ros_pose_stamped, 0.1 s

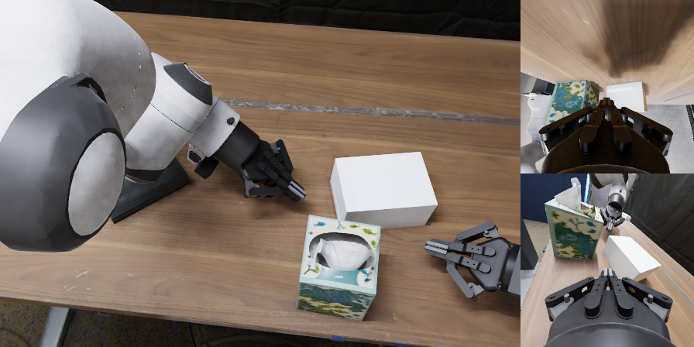R 435 -274 68, 42 78 -46, 90 -29 33, 1. L 518 -34 72, -30 -80 -52, 94 -33 -4, 1. Camera 88 -16 796, 54 5 -84, 10 -100 0
right_pose: {position: {x: 0.4353, y: -0.2738, z: 0.0680}, orientation: {x: -0.638, y: -0.570, z: -0.486, w: 0.178}}
right_gripper: {position: 0.0014}
left_pose: {position: {x: 0.5180, y: -0.0340, z: 0.0724}, orientation: {x: 0.704, y: 0.513, z: -0.410, w: 0.270}}
left_gripper: {position: 0.0012}

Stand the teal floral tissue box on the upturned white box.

right_pose: {position: {x: 0.4048, y: -0.2638, z: 0.0879}, orientation: {x: -0.587, y: -0.614, z: -0.511, w: 0.133}}
right_gripper: {position: 0.0004}
left_pose: {position: {x: 0.4733, y: -0.0050, z: 0.0897}, orientation: {x: 0.684, y: 0.548, z: -0.376, w: 0.302}}
left_gripper: {position: 0.0001}
